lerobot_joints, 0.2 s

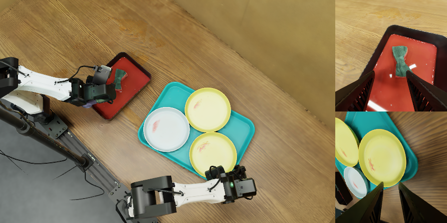R joints -37 100 64 -53 -25 -12, 292 -382 82, 29 31 -91, -34 -85 -40, 29. L joints -39 80 29 -18 -41 -55, 262 176 68, 63 32 -71, 41 -91 -5, 65. Camera 67 -370 1301, 22 22 -95, 70 -71 0
{"right_j1.pos": -36.9, "right_j2.pos": 100.4, "right_j3.pos": 64.5, "right_j4.pos": -52.8, "right_j5.pos": -25.2, "right_j6.pos": -11.8, "right_grip.pos": 31, "left_j1.pos": -38.8, "left_j2.pos": 79.9, "left_j3.pos": 29.2, "left_j4.pos": -17.9, "left_j5.pos": -41.0, "left_j6.pos": -54.9, "left_grip.pos": 69}

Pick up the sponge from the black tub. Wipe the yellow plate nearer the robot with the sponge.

{"right_j1.pos": -37.5, "right_j2.pos": 106.9, "right_j3.pos": 71.8, "right_j4.pos": -56.5, "right_j5.pos": -23.0, "right_j6.pos": -13.1, "right_grip.pos": 30, "left_j1.pos": -39.4, "left_j2.pos": 83.7, "left_j3.pos": 33.9, "left_j4.pos": -20.2, "left_j5.pos": -39.5, "left_j6.pos": -59.9, "left_grip.pos": 68}
